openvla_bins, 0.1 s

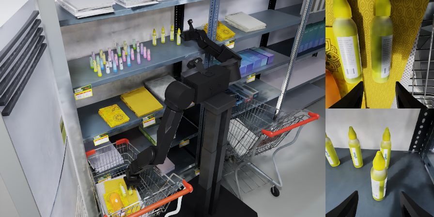R 153 -532 2073, -59 -20 79, 79 -36 50, 54. L -214 534 1925, -15 83 53, 90 -11 42, 40. Camera 1214, 0 -83 -56

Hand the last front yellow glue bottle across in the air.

121 126 138 129 128 128 141 129 111 113 129 129 128 154
